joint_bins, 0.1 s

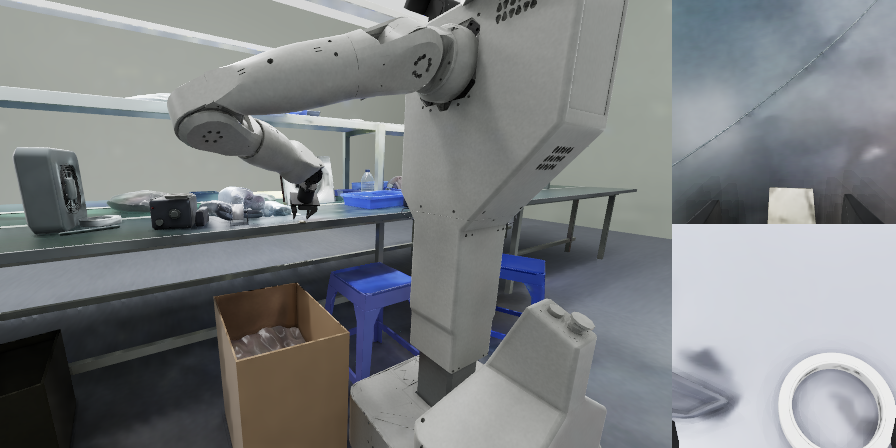R joints -108 -28 85 40 -97 -53 -12, 945 -254 595, 83 9 -54, 11 -99 0, 89. L joints 36 71 -66 -123 97 29 -50, 492 270 21, 58 -2 -82, -15 -99 -8, 49. Camera -498 652 206, 86 -47 -20, -48 -88 0

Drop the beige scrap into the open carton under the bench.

128 128 128 128 128 128 128 254 128 128 128 129 127 128 129 132
